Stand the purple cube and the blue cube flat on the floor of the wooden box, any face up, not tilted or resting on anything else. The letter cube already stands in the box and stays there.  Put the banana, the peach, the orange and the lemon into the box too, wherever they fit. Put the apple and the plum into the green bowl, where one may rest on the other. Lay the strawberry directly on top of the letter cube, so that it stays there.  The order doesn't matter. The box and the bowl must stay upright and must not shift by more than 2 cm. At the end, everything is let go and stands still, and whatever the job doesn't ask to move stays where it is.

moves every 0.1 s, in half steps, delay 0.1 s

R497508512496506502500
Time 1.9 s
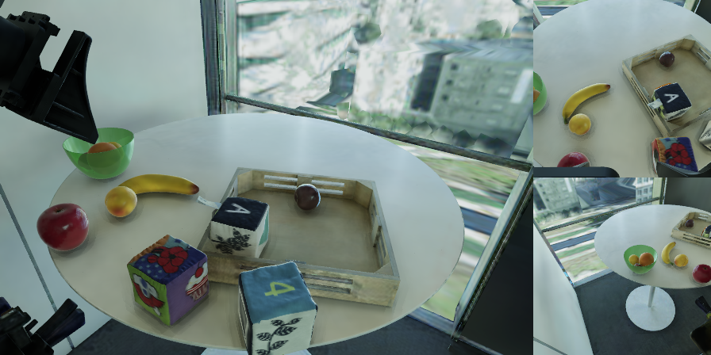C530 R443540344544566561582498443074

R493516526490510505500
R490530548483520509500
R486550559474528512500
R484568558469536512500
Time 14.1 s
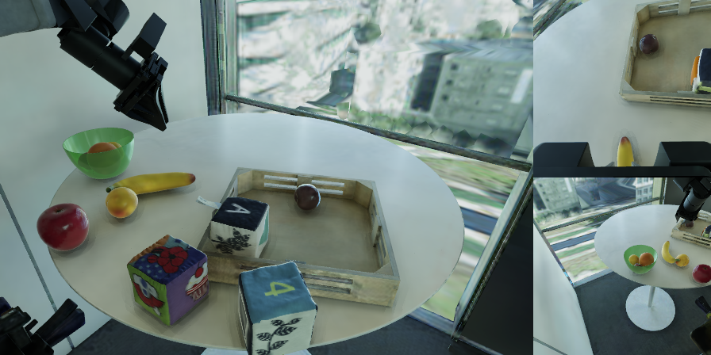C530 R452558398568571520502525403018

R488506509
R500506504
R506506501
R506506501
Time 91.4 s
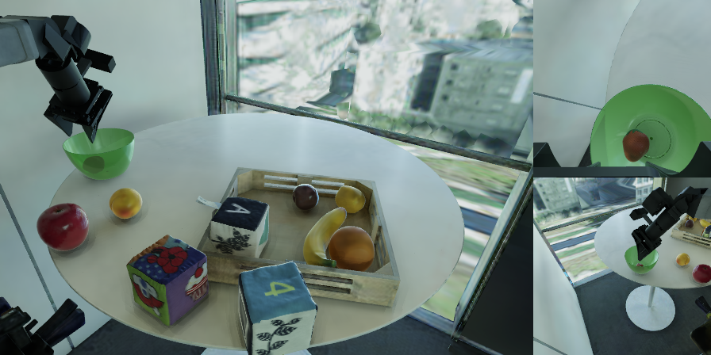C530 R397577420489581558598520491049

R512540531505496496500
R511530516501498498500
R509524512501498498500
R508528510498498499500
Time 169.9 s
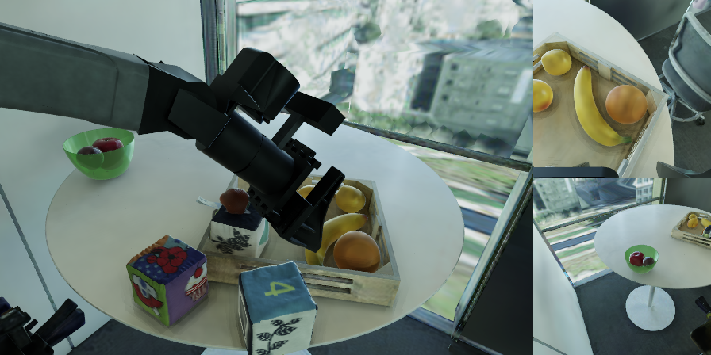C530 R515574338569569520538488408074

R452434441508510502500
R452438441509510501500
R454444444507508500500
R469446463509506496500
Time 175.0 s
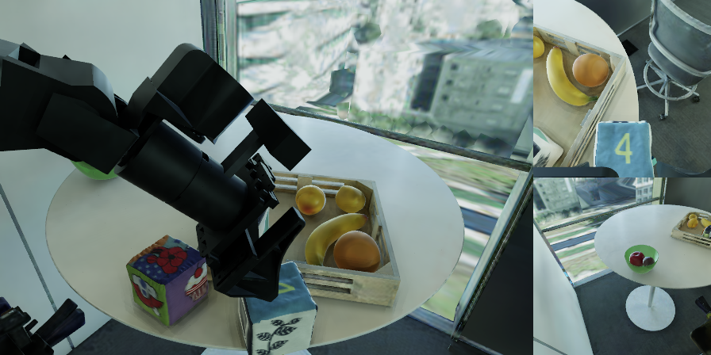C530 R503572319569570516527496404074

R528504512505500484500
R520504510504500489500
R515508507503498490500
R511514504501498494500
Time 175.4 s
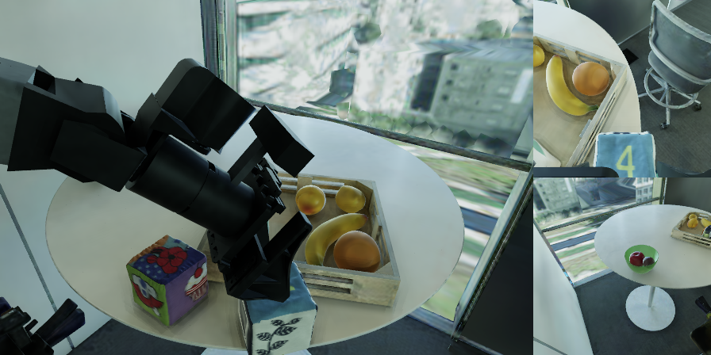C530 R506573320573566517526496404074

R510518503501498494500
R510512503
R508506502
R508498502
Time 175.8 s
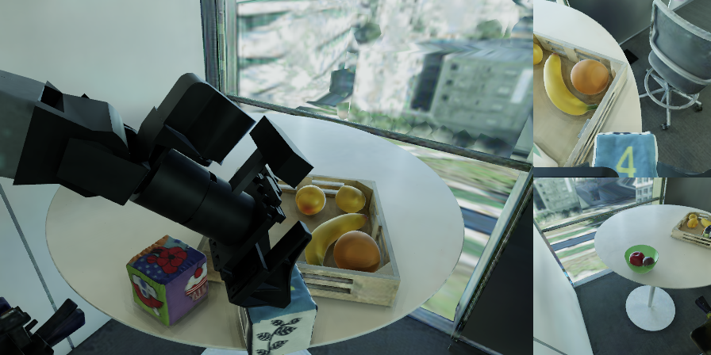C530 R506576320573566518526496404074

R508498502
R506498501
R504500500
hold
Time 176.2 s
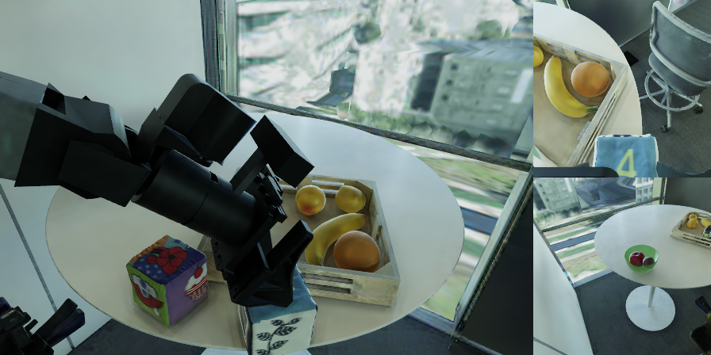C530 R507576320574565518526497404074

hold
R505498496501500498500
R509496493
R507498492
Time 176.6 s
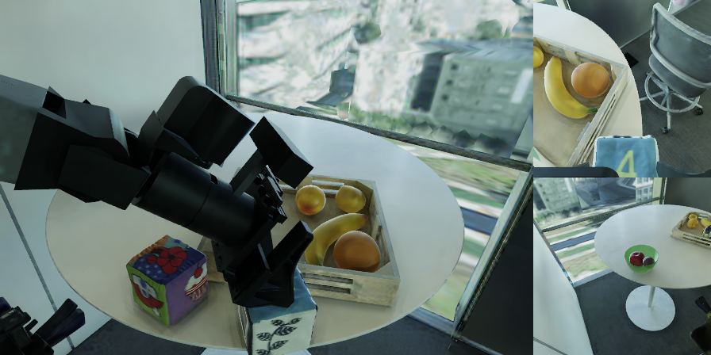C530 R507576321575564518527496404074

R503500495
R503500495
R503500495
R503500495
R503500495
R502500497
hold
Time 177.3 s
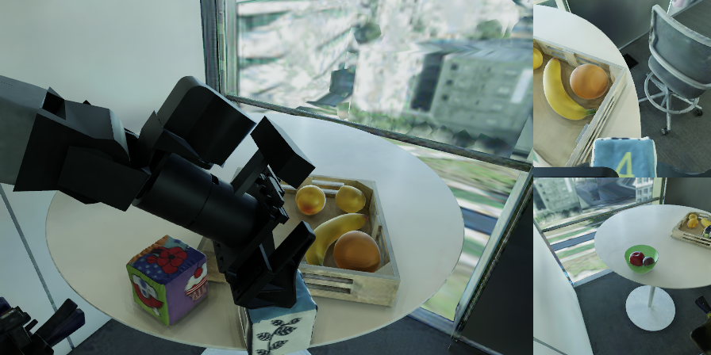C530 R508576320575564518526496404074

hold
R499508502498502503500
R500514500
R500518500497502505500
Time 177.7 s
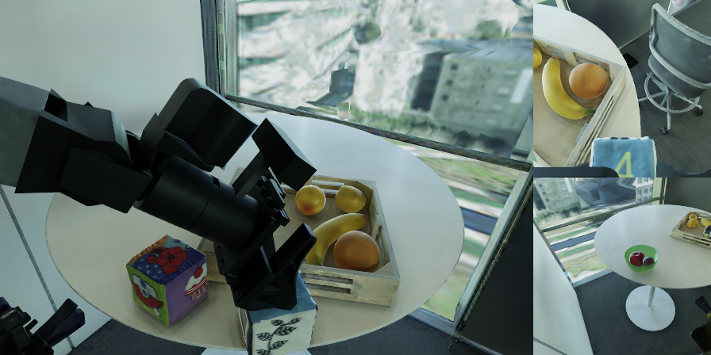C530 R508577320574564518527496404074

R500518500
R500516500498502503500
R499516502497502505500
R499516502
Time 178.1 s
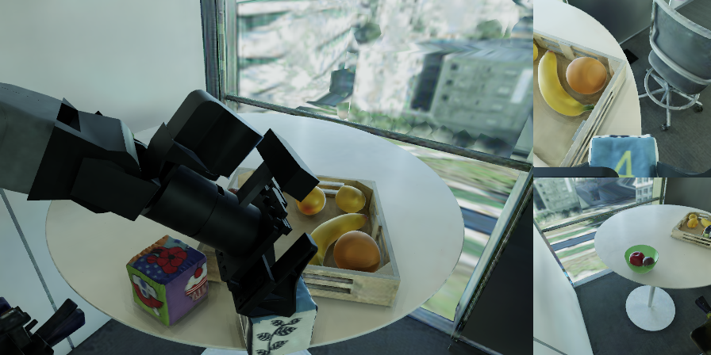C530 R508580320573566517527496404074

R499510502
R499504502
hold
hold
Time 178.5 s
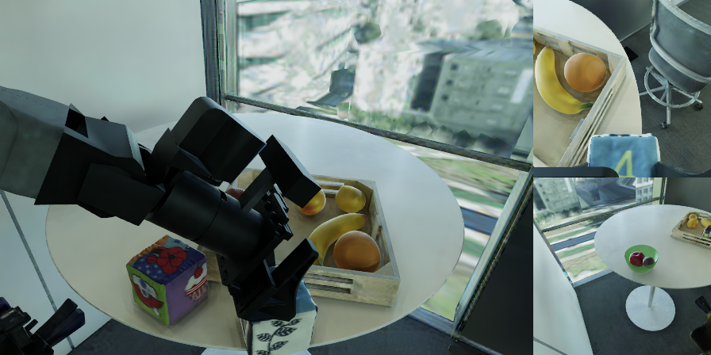C530 R508581320572567517527496404074

hold
hold
hold
hold
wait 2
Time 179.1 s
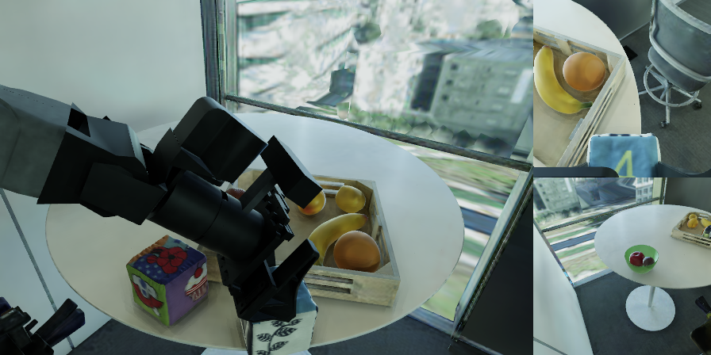C530 R508581320572567516526495404074

hold
R500500500500500500475
R502498501500500500475
R500500500500500500484
